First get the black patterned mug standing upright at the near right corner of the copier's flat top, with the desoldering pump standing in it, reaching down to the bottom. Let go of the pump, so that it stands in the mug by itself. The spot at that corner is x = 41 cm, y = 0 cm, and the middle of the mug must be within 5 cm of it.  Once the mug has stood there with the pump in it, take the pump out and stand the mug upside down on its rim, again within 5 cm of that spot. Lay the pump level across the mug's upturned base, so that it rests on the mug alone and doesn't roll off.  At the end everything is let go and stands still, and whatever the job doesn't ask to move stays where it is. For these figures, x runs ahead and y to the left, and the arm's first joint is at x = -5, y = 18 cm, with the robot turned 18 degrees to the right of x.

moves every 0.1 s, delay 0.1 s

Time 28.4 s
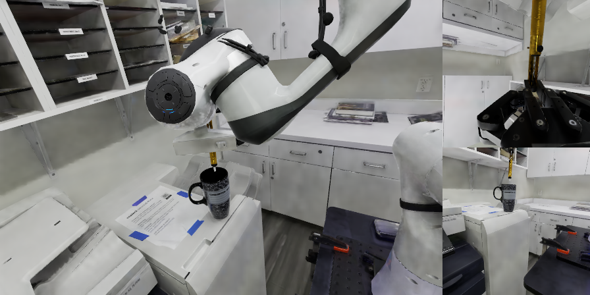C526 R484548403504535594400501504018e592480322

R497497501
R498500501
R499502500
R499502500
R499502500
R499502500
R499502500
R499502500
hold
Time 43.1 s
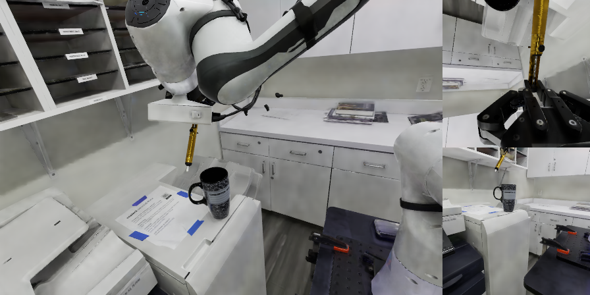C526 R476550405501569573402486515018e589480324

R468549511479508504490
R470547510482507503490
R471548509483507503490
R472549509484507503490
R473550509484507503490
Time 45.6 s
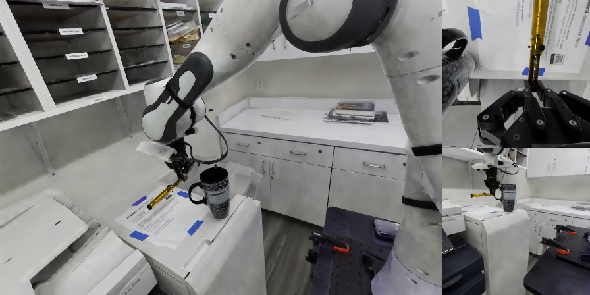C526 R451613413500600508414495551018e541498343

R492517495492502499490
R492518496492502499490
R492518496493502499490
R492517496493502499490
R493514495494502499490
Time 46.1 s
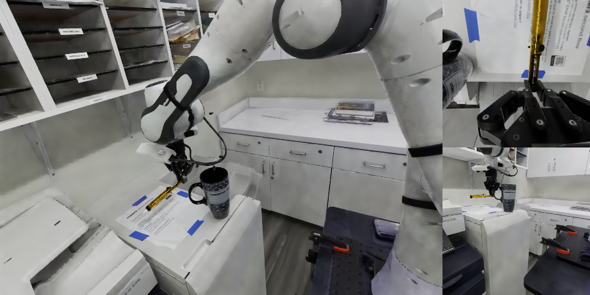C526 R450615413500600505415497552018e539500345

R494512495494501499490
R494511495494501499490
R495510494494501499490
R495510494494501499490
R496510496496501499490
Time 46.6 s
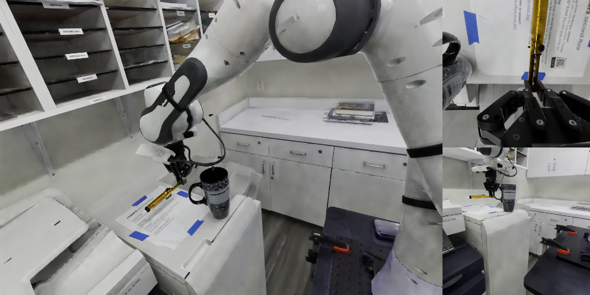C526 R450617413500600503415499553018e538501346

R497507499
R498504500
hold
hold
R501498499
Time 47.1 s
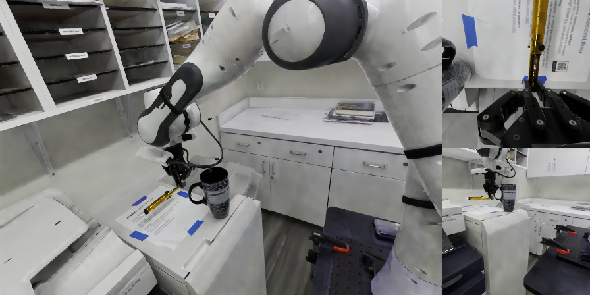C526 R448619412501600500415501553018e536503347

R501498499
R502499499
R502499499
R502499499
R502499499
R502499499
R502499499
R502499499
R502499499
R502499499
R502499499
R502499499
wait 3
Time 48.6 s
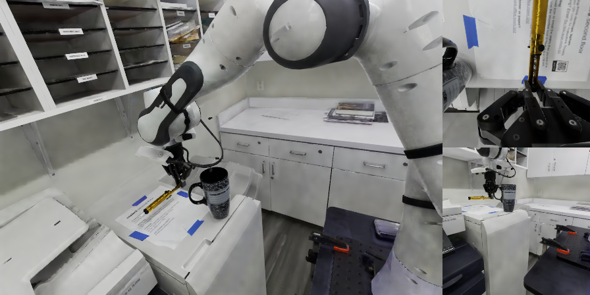C526 R449619412501600500415501553018e536503347

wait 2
R499510501
R499519501
R498519501
R496523502
R494524503
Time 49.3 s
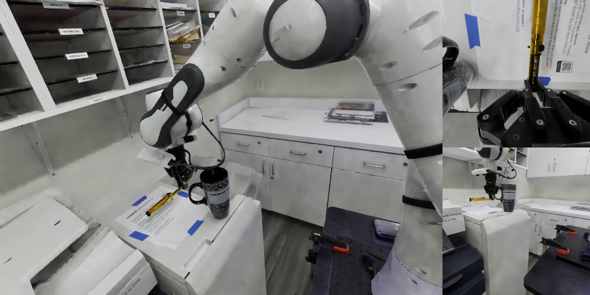C526 R450621411502600499416502554018e536503347

R493524503
R493523503
R493518503
R493516503
R492514503
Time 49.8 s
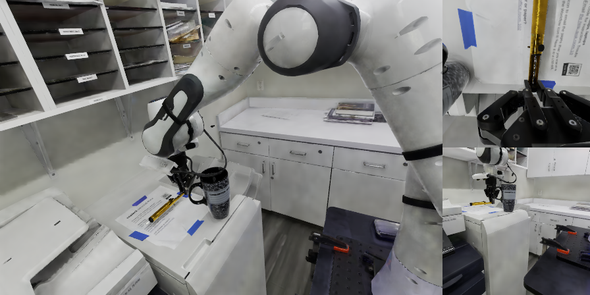C526 R451627411502600500415502553018e534505348

R492514503
R492514503
R493514503
R493513503
R493512503
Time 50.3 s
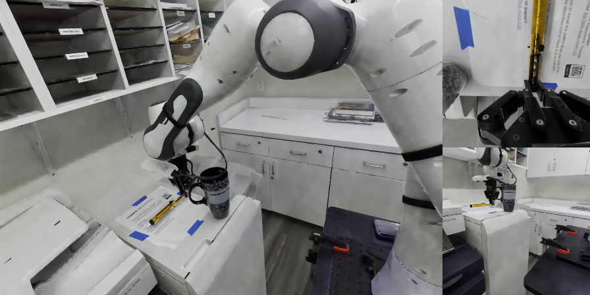C526 R451630411502600500415502553018e533506348

R493510503
R493508503
R493507503
R493507503
R494507503
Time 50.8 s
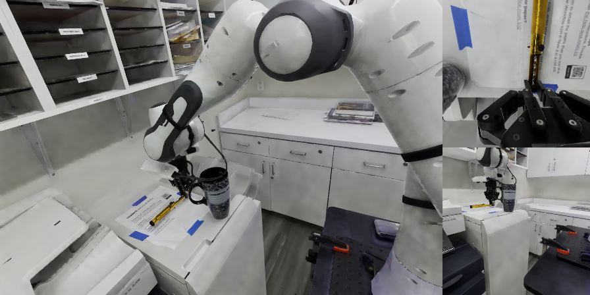C526 R450631411502600500415501553018e533507348

R495505503
R496503503
R496500502
R497499502
R499498501
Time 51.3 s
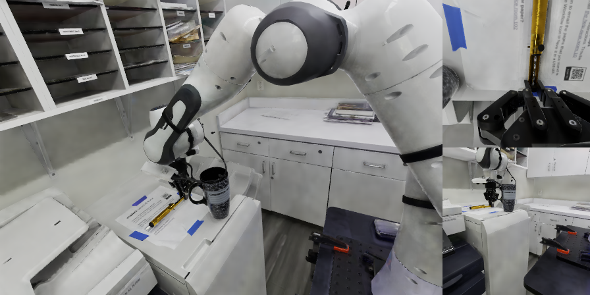C526 R449633412501600500415501553018e532508349

hold
hold
R502500498
R502500498
R502500498
R502500498
R502500499
R502500499
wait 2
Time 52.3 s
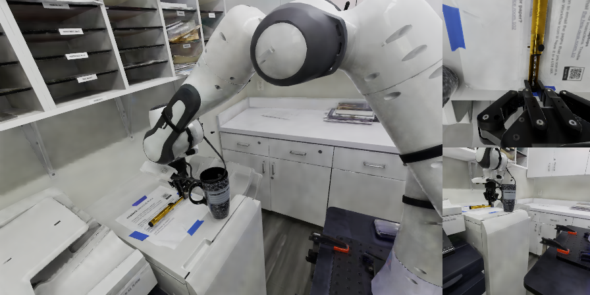C526 R449633412501600500415501553018e532508349

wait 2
R500499500500500500526
R500499500500500500526
R500499500500500500526
R500499500500500500518
R500499500500500500509
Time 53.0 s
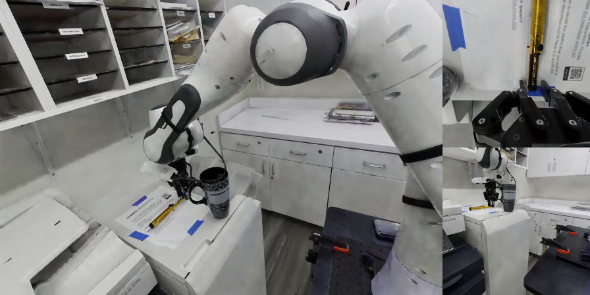C526 R449633412501600500415501553039e532508349

hold
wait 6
R501489500
R501479500
R504469502498500502500
R508463504496501504500
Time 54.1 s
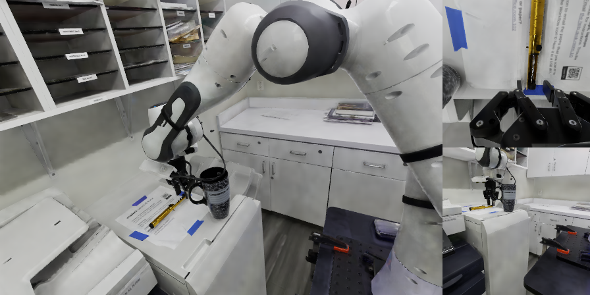C526 R448630412501600499415501553044e533507349

R516467509491501507500
R523472512487501510500
R530482514483501513500
R535489516481501515500
R536494515480501515500
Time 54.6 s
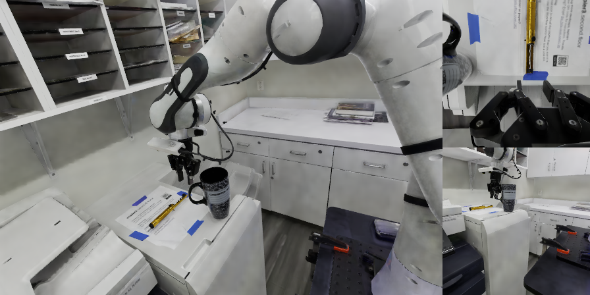C526 R454619417489598485416499555044e541503353

R536496513479501516500
R534497510479502516540
R532497509479502516540
R530499508479502515540
R529501508479502515532
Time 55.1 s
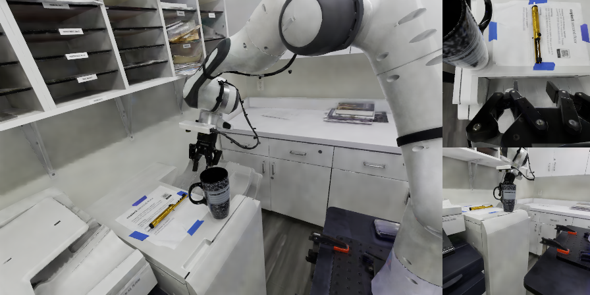C526 R468615422469585458417497556060e550502363

R527505507479502515523
R526508507478502515515
R526510504478501514506
R525512502478501514500
R525514498478501514500
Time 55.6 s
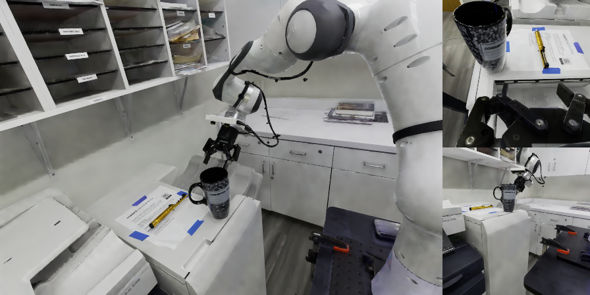C526 R480612423453562437419497558087e558507373

R525515494477502514500
R525518486477502514500
R525519481477501513500
R517518485483501508500
R513518483486501506500
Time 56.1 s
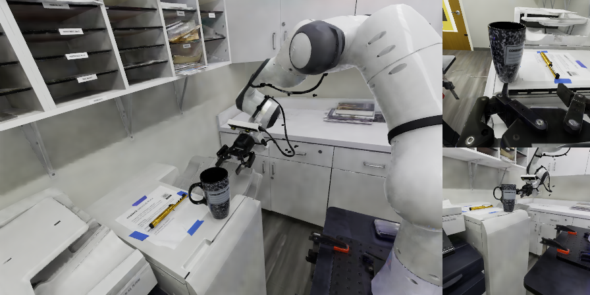C526 R490614418442531424420497560087e564516383

R509517482488501505500
R509515480489500504500
R509515481490500503500
R509515483491501501500
R508515485493501500500
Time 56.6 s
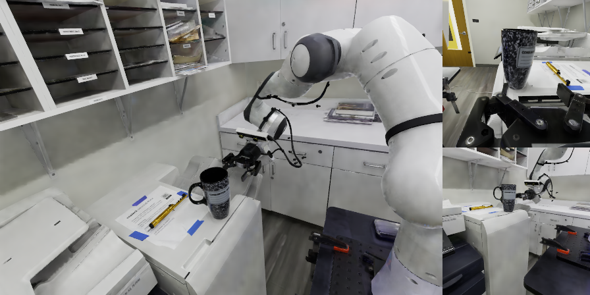C526 R494617411441515421420497560087e566521388

R507514486494501500500
R506513487495501499500
R505513487495501499500
R505513487495501499500
R505513488495501498500
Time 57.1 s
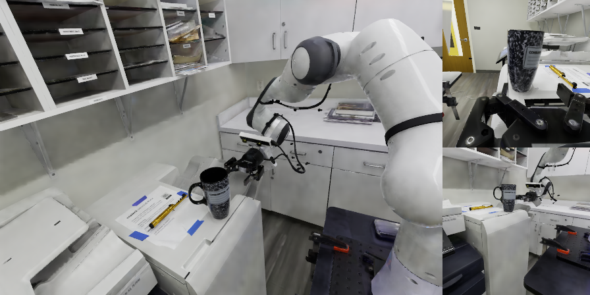C526 R495618408440509420420497560087e567523389

R505512491496501498500
R504512494497501497500
R504511495497501497500
R503510496497501497500
R503510496497501497500
R503511496498501496500
R503510497498501496500
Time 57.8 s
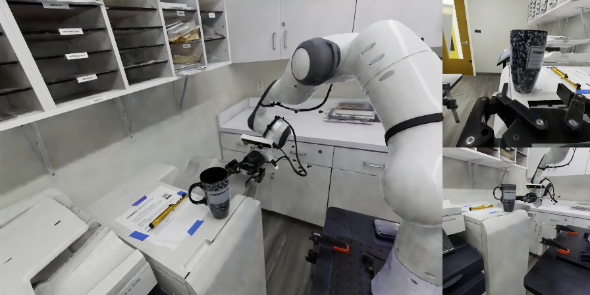C526 R496619406440506420420497560087e567524389

R501508498499501497500
R500506500500500497500
R499503501
hold
hold
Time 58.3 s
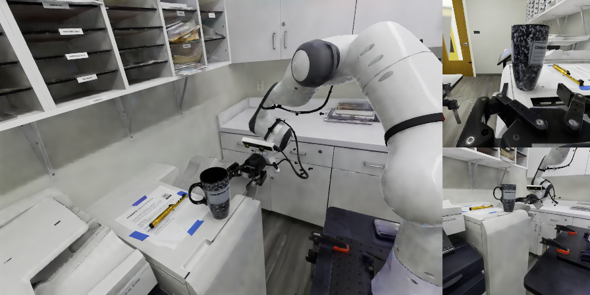C526 R496621405439506421421499561087e567524390

hold
hold
hold
hold
hold
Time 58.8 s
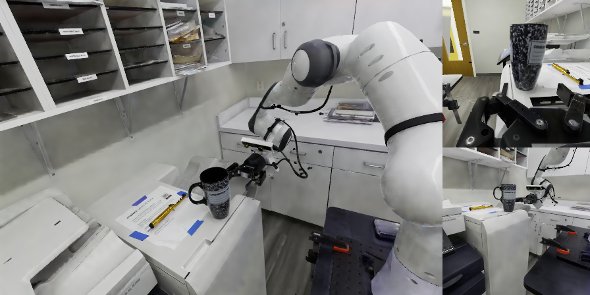C526 R496621405439507421421500561087e567524390

hold
R502500499
hold
hold
R494500491
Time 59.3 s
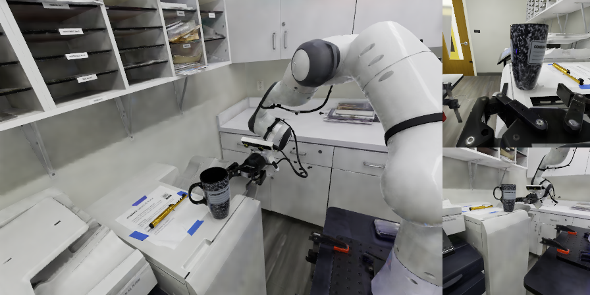C526 R496621405440507420420500560087e567524390

R488501484
R481502474
R476504467
R473503464
R473502466500503501500
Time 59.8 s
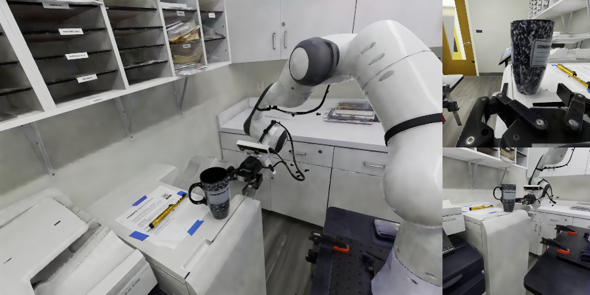C526 R492622399442507419419501558087e565523389

R481500475500504501500
R485500479500504502500
R487499483501504502500
R488500485501504503500
R490500488501504503500
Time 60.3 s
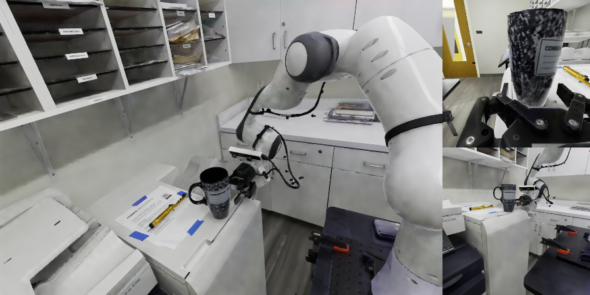C526 R485623390442507419418503558087e562521386

R491500489502504503500
R491500491502504503500
R491499491502503503500
R492499491501503503500
R492500491501503503500
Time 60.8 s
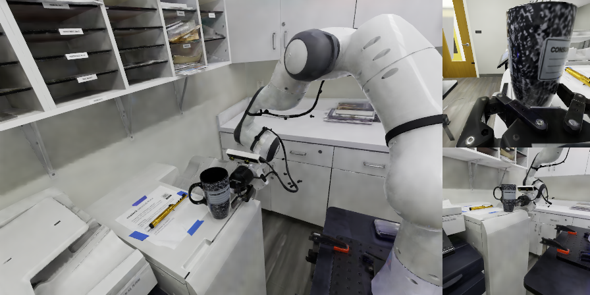C526 R482623386442507419419503558087e560520385

R493500493501504503500
R493500494501504503500
R494500495502504503500
R495500496502503502500
R495499497502503502500
